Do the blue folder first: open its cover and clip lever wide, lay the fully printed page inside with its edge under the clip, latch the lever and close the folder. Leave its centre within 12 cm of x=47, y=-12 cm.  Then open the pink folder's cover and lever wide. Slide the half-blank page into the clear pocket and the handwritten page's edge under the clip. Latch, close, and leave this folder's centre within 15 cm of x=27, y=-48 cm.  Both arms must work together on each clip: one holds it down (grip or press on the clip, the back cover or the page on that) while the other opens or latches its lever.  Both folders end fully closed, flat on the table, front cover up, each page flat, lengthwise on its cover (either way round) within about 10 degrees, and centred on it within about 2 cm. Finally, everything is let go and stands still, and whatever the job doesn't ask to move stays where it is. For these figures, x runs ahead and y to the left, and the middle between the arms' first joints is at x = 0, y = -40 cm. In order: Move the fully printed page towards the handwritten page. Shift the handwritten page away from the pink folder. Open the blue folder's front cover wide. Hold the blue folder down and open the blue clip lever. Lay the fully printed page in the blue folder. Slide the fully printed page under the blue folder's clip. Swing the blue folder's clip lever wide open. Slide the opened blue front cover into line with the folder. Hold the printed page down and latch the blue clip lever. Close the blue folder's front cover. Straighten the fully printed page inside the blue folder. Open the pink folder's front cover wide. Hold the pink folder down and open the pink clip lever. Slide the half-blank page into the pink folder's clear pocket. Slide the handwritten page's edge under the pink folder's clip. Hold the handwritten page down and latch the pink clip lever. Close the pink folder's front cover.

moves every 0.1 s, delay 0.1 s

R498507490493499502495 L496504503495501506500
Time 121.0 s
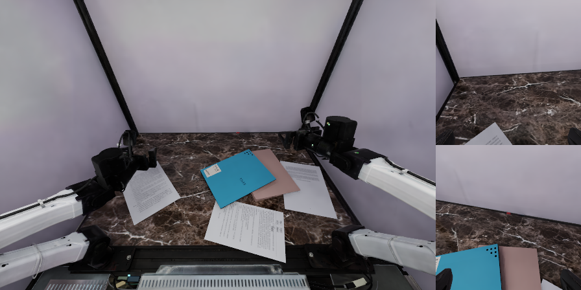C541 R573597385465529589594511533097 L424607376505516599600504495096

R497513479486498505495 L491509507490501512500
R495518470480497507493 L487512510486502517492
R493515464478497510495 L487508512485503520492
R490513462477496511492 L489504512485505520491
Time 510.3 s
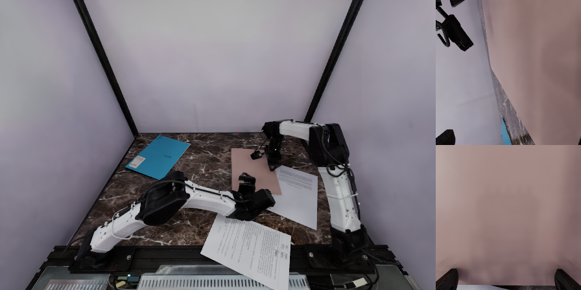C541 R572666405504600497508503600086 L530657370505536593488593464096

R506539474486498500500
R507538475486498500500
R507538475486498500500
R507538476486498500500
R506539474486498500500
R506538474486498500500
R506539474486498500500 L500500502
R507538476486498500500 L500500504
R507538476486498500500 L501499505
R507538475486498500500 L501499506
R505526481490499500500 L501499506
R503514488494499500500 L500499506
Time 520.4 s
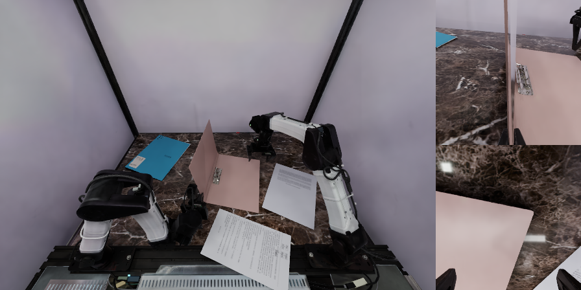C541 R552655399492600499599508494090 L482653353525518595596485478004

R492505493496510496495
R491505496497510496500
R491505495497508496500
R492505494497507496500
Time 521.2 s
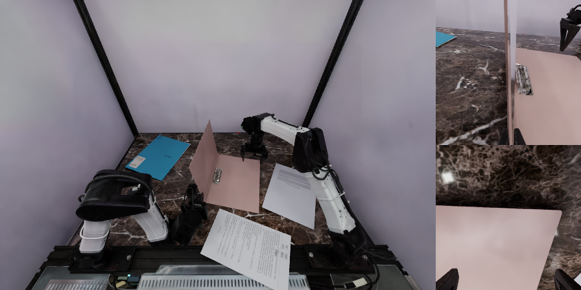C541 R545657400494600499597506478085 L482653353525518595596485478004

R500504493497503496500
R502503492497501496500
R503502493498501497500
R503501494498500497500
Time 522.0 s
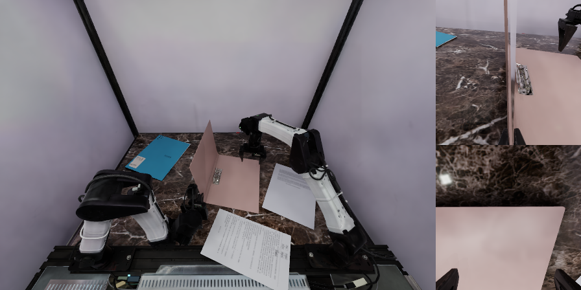C541 R544657399496600498597503475085 L482653353525518595596486478004

hold
hold
hold
hold
R499510501501500500500 L500500500500500500514
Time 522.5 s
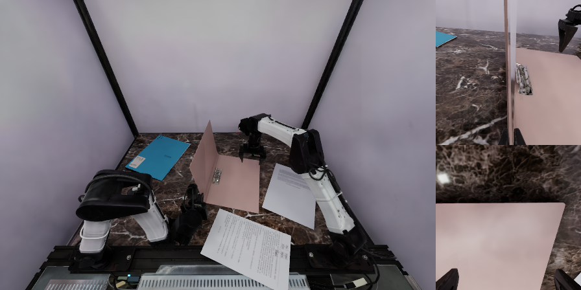C541 R544657398497600497597502475085 L482653353525518595596486478004

R496519502503500500500 L501501500
R495526501 L501501500499500497500
R493526503504500500500 L502504500497501494493
R492516507506500502500 L502504500495502491494
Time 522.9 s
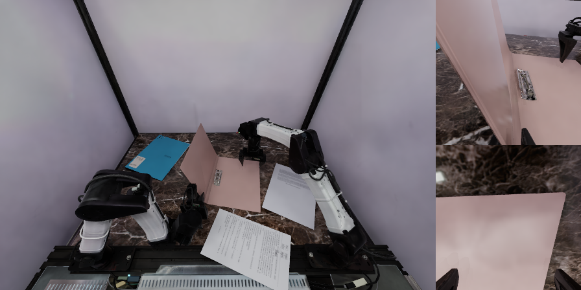C541 R544663397499600495597499475085 L481653353523517596597485479016

R494513507505500502500 L501505500494503489500
R496511506504500501500 L500507500495503494500
R497507506504500501500 L500510500496504497500
R500513501501500500500 L499511500493503494500
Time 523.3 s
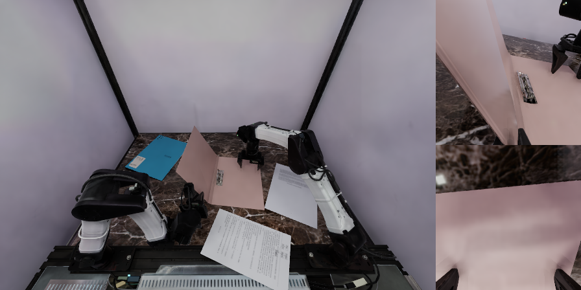C541 R543667398499600498597501475085 L481651353524517596595474481011

R502519494497500499500 L497512501490502490500
R504526490495500498500 L495513501487501486500
R506532486493500497500 L493514503485500484500
R508538483491500495500 L492517503483499484506
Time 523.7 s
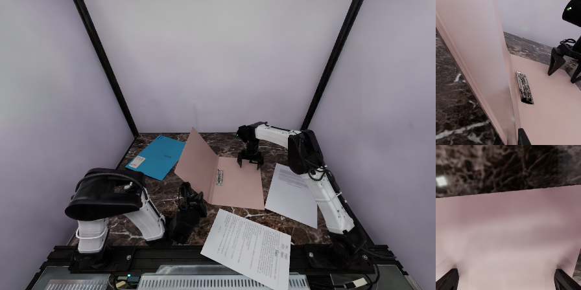C541 R543667398499600499597501475085 L480651353525519595591462483011

R510545479489500494500 L491521503482498485506
R510544479489500494500 L491522502481498486508
R510544479489500495500 L491524502481497487505
R510544479489500494500 L491525502481496487509
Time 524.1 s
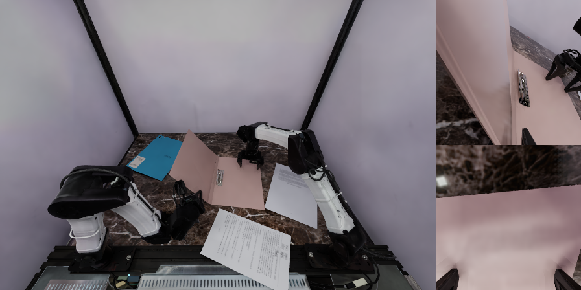C541 R543667398498600499597501475085 L478652354526525593582443493019

R510544479489500494500 L491525502480495488507
R510544479489500494500 L492524502480495487512
R510544479489500494500 L495521502481495486509
R510544479489500494500 L497518503481495484516
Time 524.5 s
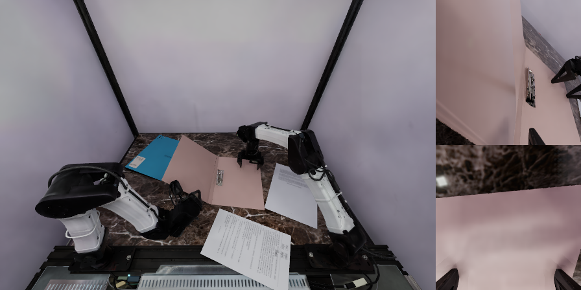C541 R543667398498600499597501475085 L474655355524535591573432507031

R510544479489500494500 L499517503482496483511
R510544480489500494500 L501515504482497482520
R510544479489500494500 L502513505483498481514
R510544479489500494500 L501512501485500483517
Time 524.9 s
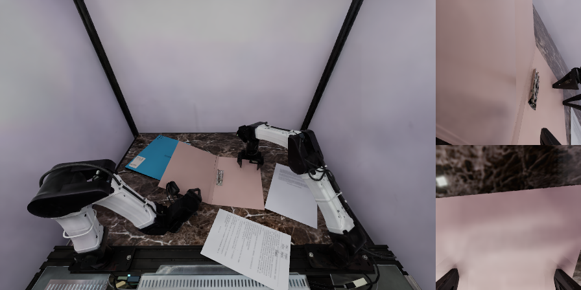C541 R543667398498600499597501475085 L473658356525542587559422521053

R510544479489500494500 L500512496487501485509
R510544479489500494500 L499512488490502491506
R510544479489500494500 L499511484492502494500
R510544479489500494500 L498506480494502497500
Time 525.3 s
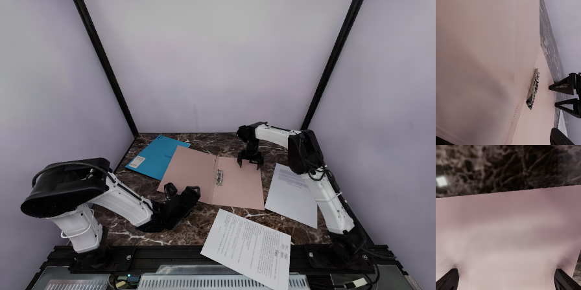C541 R543667398498600499597501475085 L472659356529546584547417529066

R510544479489500494500 L497504476495503500500
R510544479489500494500 L495494476496503502500
R510544479489500494500 L492485479497501503500
R510544479489500494500 L491480488497500507495
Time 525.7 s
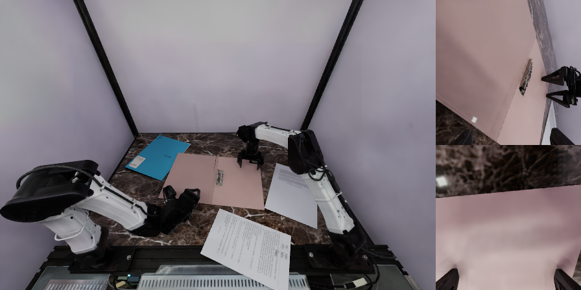C541 R543667398498600499597501475085 L474655350535545582542414529066

R510544479489500494500 L492478495497501511495
R510544479489500494500 L499490503496504519476
R510544479489500494500 L504502507496508525479
R510544479489500494500 L506517511495512531466
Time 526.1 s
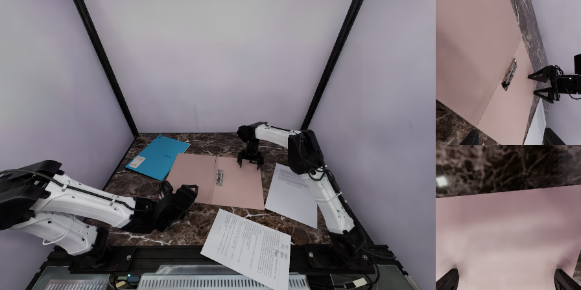C541 R543667398498600499597501475085 L474643348535545582543414528048

R510544479489500494500 L506527513494514535479
R510544479489500494500 L509530514494516536466
R510544479489500494500 L512528513494517535479
R510544479489500494500 L514527513493519533490
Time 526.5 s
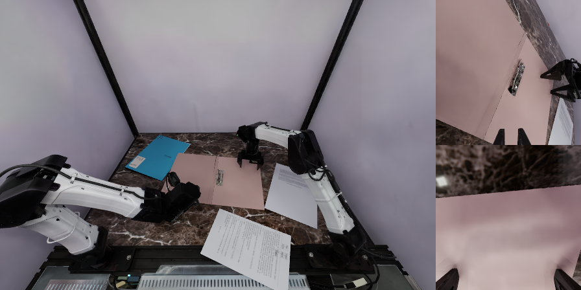C541 R543667398498600499597501475085 L477644353529553580564428525005

R510544479489500494500 L514526514492520531500
R510544479489500494500 L513526514490520531500
R510544479489500494500 L513527513490521531500
R510544479489500494500 L513527512489521530500
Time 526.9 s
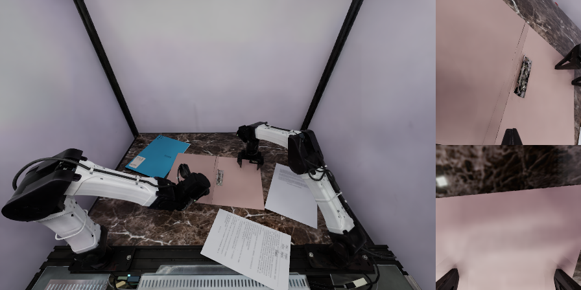C541 R543667398498600499597501475085 L482647359525562574582446517000

R510544479489500494500 L512528512489521530500
R510544479489500494500 L511529512488521530500
R510544479489500494500 L511529512487522529500
R510544479489500494500 L510529511487522527500
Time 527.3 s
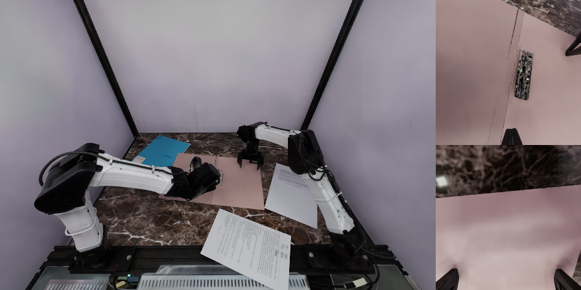C541 R543667398498600499597501475085 L488649365521570568594466505000

R510544479489500494500 L506528508487520524500
R510544479489500494500 L504527505487518521500
R510544479489500494500 L500524501489513516500
R510544479489500494500 L500522500489511514500
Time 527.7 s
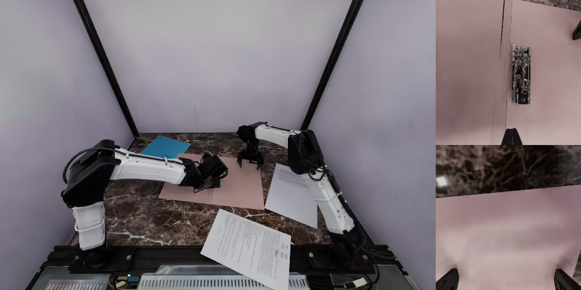C541 R543667398498600499597501475085 L492652369518578561598484492000

R510544479489500494500 L499522501490510513500
R510544479489500494500 L501521503490510512500
R510544479489500494500 L501522504490510512500
R510544479489500494500 L500522504490509512500
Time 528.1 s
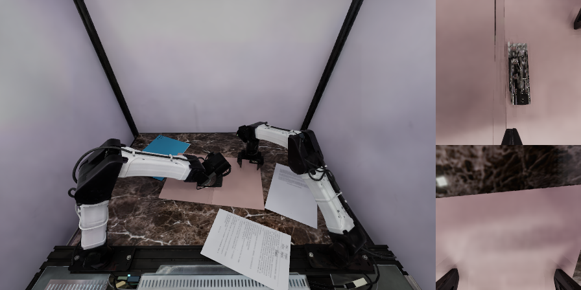C541 R543667398498600499597501475085 L494653370516581557599491485000

R510544479489500494500 L500521502490508511500
R510544479489500494500 L498520500491506509500
R510544480489500494500 L495519498492505507500
R510544479489500494500 L494518497492503506500
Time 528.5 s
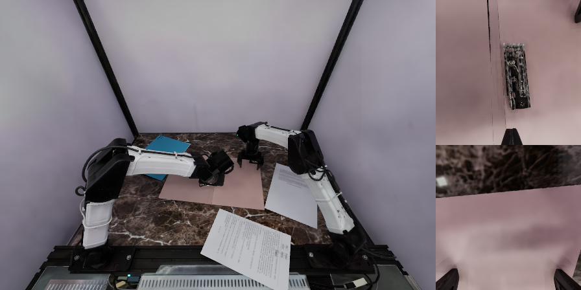C541 R543667398498600499597501475085 L495654372514583554598497480000

R510544479489500494500 L495518498493503504500
R510544479489500494500 L496517498493502504500
R510544479489500494500 L497515499494502503500
R510544479489500494500 L498511498496501502500
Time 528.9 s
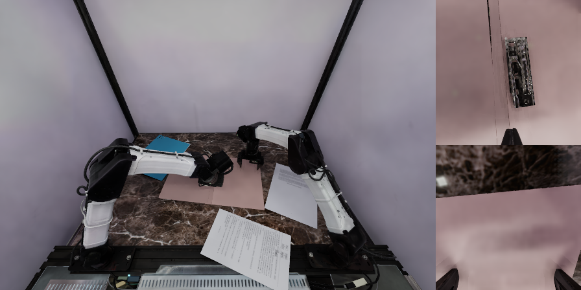C541 R543667398498600499597501475085 L494657372512585551598499479000

R510544479489500494500 L500504498
R510544479489500494500 L501499499
R510544479489500494500 L502498500
R510544479489500494500 L501497501
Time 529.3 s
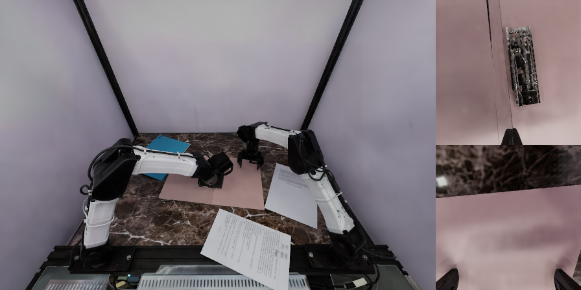C541 R543667398498600499597501475085 L494659371511587548598500478000

R510544479489500494500 L501498501
R510544480489500494500 L501497501
R510544479489500494500 L501498501
R510544479489500494500 L501498501
R510544479489500494500 L501498501
R510544479489500494500 L501498501
R510544479489500494500 L501498501
R510544479489500494500 L501498501
R510544479489500494500 L501498501
R510544479489500494500
R510544479489500494500
R510544479489500494500 L505504507500497500500
R510544479489500494500 L509509515500493500500
R510544479489500494500 L511516518500491501500
R510544479489500494500 L504526516499490503500
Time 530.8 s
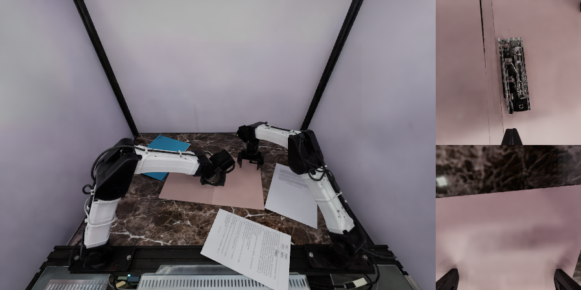C541 R543667398498600499597501475085 L498657374513586549598497479000

R510544479489500494500 L494526508498492504500
R510544479489500494500 L490522504498494504500
R510544479489500494500 L490517503499496503500
R510544479489500494500 L492516502499497502500
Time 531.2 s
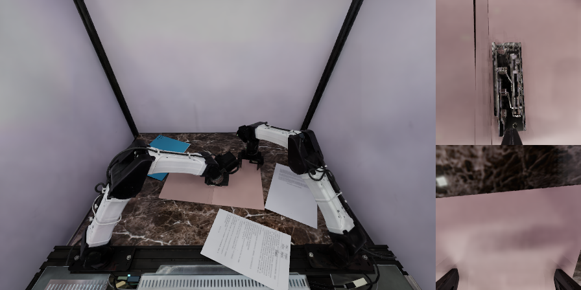C541 R543667398498600499597501475085 L500663376510587549599498484000

R510544479489500494500 L492519502499497502500
R510544479489500494500 L491521501499497503500
R510544479489500494500 L489523499498497504500
R510544479489500494500 L488522498497497504500
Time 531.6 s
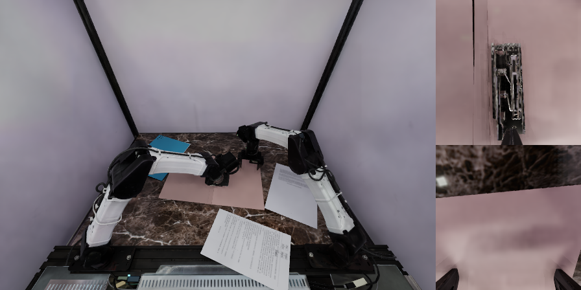C541 R543667398498600499597501475085 L500664376510586549599498484000

R510544479489500494500 L487523497497498505500
R510544479489500494500 L486523496496498505500
R510544479489500494500 L486523495496498505500
R510544479489500494500 L486521495496498505500
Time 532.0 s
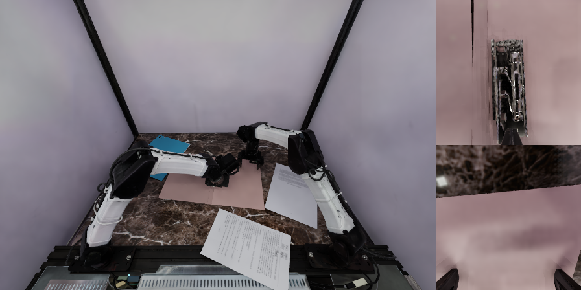C541 R543667398498600499597501475085 L500666376509587549599498485000

R510544479489500494500 L487520496497498504500
R510544479489500494500 L487520496497498504500
R510544479489500494500 L487520496497498504500
R510544479489500494500 L487520496497498504500
R510544479489500494500 L487518496497498504500
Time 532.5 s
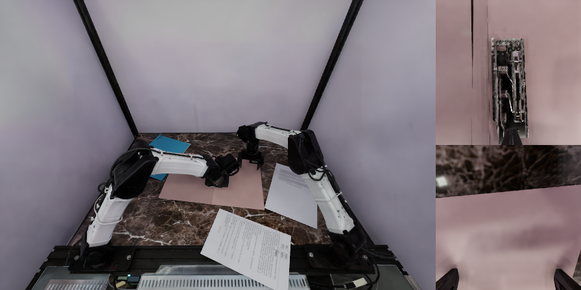C541 R543667398498600499597501475085 L500666376509587549599498485000

R510544479489500494500 L487517496497498505500
R510544479489500494500 L487516495496499505500
R510544480489500494500 L487516495496499505500
R510544479489500494500 L487516495496499505500
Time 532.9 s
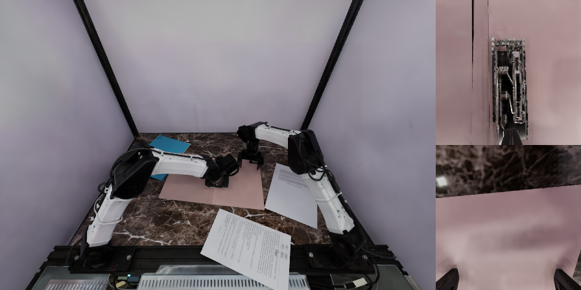C541 R543667398498600499597501475085 L500666376509587549599498486000

R510544479489500494500 L489503495498499504500
R510544479489500494500 L490491495499499503500
R510544479489500494500 L489480490499499503500
R510544479489500494500 L489469485
R510544479489500494500 L490469486
R510544479489500494500 L494472490
R510544479489500494500 L498477494
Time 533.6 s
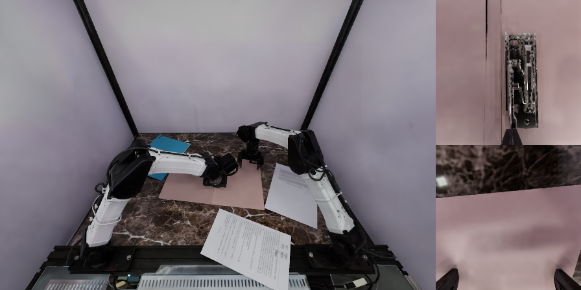C541 R543667398498600499597501475085 L496664375505588548599501488000

R510544479489500494500 L501481495
R510544479489500494500 L502482495
R510544479489500494500 L502482496
R510544479489500494500 L503483497502501498500
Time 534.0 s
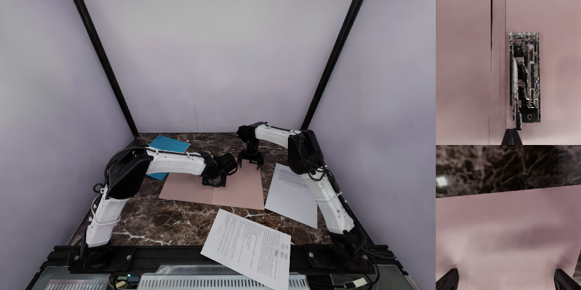C541 R543667398498600499597501475085 L495663374504588547599502488000

R510544479489500494500 L505484498503501497500
R510544479489500494500 L506487500503500497500
R510544479489500494500 L504493500
R510544479489500494500 L502500501
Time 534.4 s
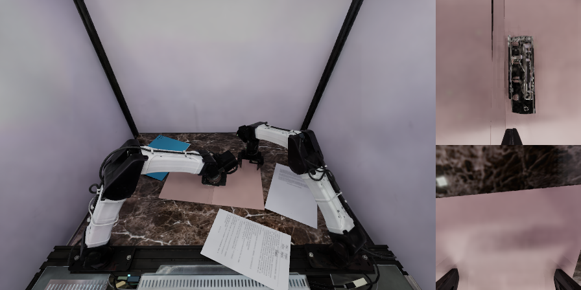C541 R543667398498600499597501475085 L496658373506587549599500487000

R510544479489500494500 L501503502
R510544479489500494500 L501503502
R510544479489500494500 L501503502
R510544479489500494500 L501502502
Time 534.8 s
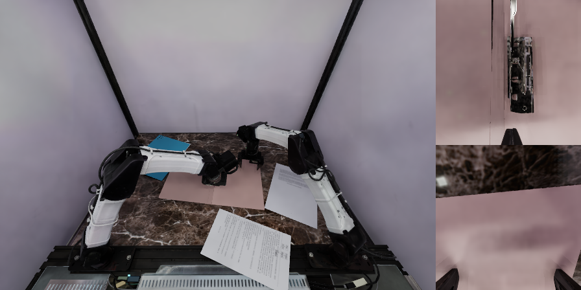C541 R543667398498600499597501475085 L496658373506587549599500487000

R510544479489500494500 L501502501
R510544479489500494500 L501502501
R510544479489500494500 L501502501
R510544479489500494500 L501502501
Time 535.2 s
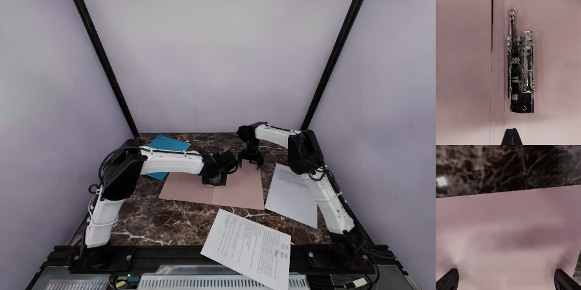C541 R543667398498600499597501475085 L496658373506587549599500488000

R510544479489500494500 L501502501
R510544479489500494500 L501502501
R510544479489500494500 L500502501
R510544479489500494500 L500502501
R510544479489500494500 L500502501
R510544479489500494500 L500502501
R510544479489500494500 L500502501
R510544479489500494500
R510544479489500494500
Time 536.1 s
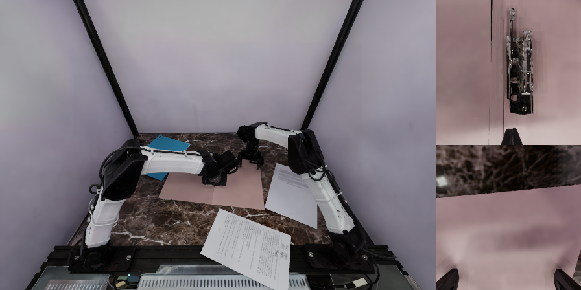C541 R543667398498600499597501475085 L496659373506587549599500488000

R510544479489500494500
R510544479489500494500
R510544479489500494500
R510544479489500494500
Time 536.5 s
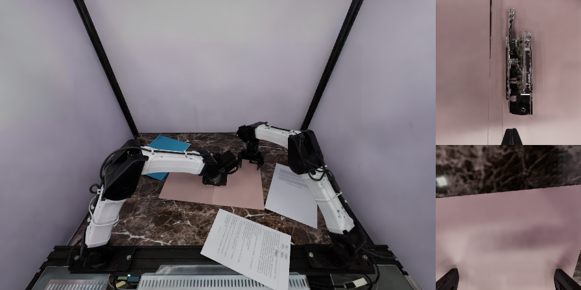C541 R543667398498600499597501475085 L497659373506587549599500488000

R510544479489500494500
R507532484492500496500 L496501508496500500500
R505520489494500497500 L493503516493501501500
R502508494497500499500 L491504522490501501500
R500497499500500500500 L486508525487501503500
R500486499 L485511521484503504500
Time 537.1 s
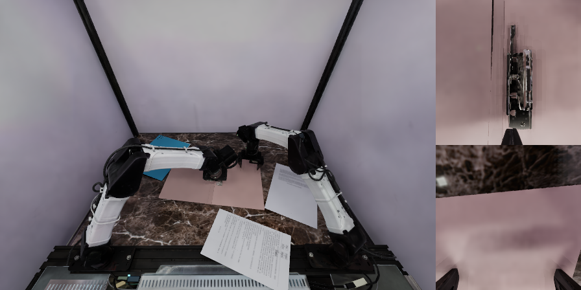C541 R543667398498600499597501475085 L496657380507588548599498490000

R500475499 L486512516483504504500
R503466493500496502500 L489511504486505504500
R506463487501493503500 L491509495489505503500
R512466473501486505493 L494507488491505503500
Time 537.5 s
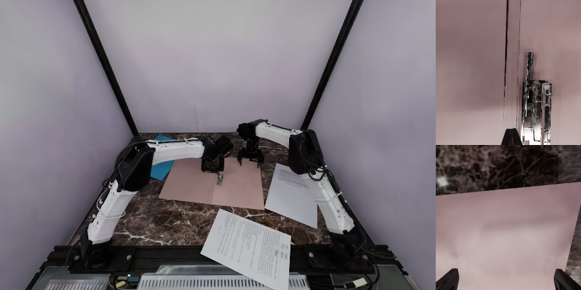C541 R543664398499600499597501475085 L493659389505592540600498492000

R516462465503481508493 L498505488493505502500
R510463475506483510495 L499504490494504501500
R507466480509481513494 L500504491495504501500
R506474480510478514494 L499504493496503500500
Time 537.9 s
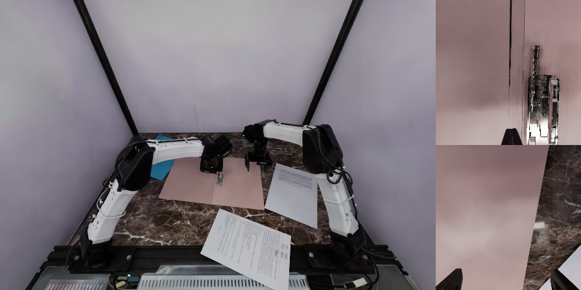C541 R549658386499600495599500488077 L492660387504593536599499490000

R507484481507481511500 L499503495497502500500
R509483480508480512495 L499502497
R508482482511479513495 L499501498
R507486483509483511500 L499501499
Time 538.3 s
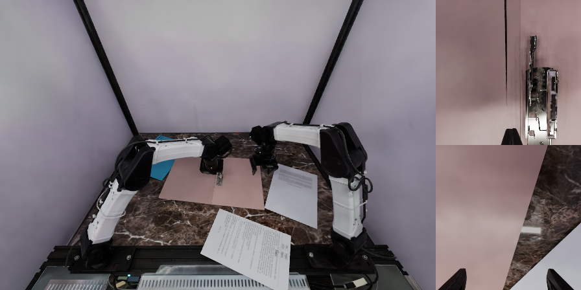C541 R554655377493600496600507505070 L492661386505594533599499487000

R508485480510481512495
R507485481512479513495
R507490483509482511500
R508488479510480511495
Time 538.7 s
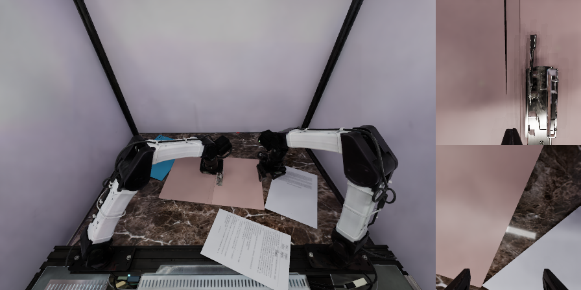C541 R559655368488599498597512521064 L492661385505594533599499487000

R507488480512478512495
R506492481510482510500
R508490478511481510495
R507490479513479511495
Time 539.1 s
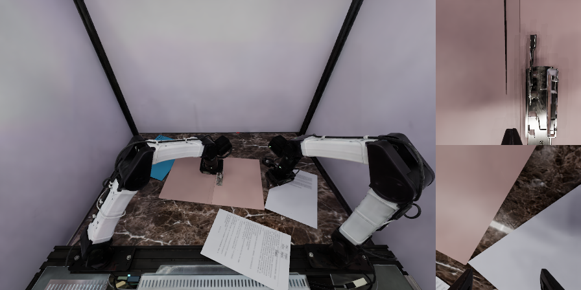C541 R563653359482598501591516537059 L492661385505594533599499487000

R512495468513475511492
R514494464514473511494
R512492466516472511492
R511493466516472510495
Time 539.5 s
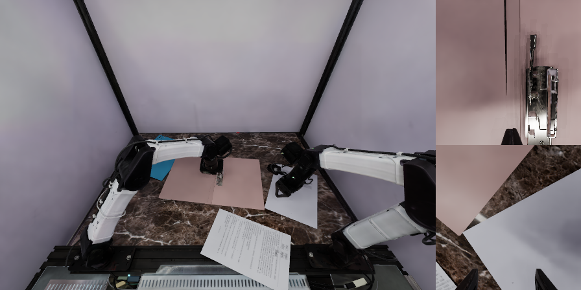C541 R569653349476597505581517556049 L492661385505594533599499487000

R505494478512479509500
R504495479511480508495
R504497479510481506495
R506499474509481506500
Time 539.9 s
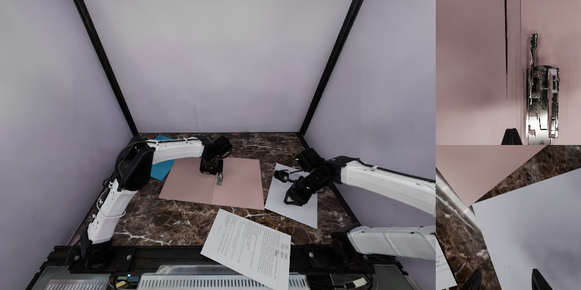C541 R573651341469594512569514571043 L492661385505594533599499487000

R503497480507485505500
R501497484506487505495
R500500484504488505495
R501502483504489505500
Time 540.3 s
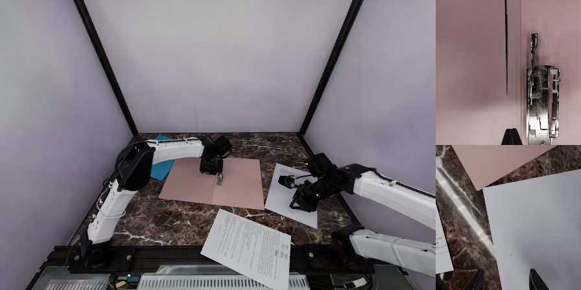C541 R576650337466593515560509580038 L492661385505594533599499487000

R501500484504490505500
R499500486503490505500
R499500486503491505500
R498501487502491505500
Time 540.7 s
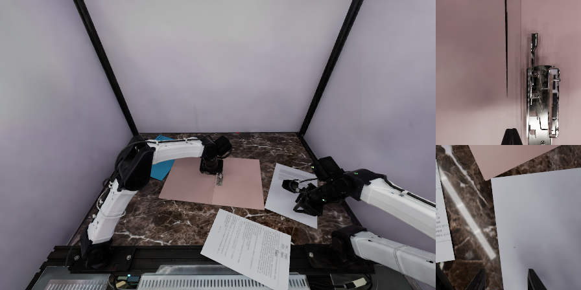C541 R577650333465592516554506584037 L492661385505594533599499487000

R498501486503491505500
R497501490502493505500
R496502492501494504500
R495502495500496504500
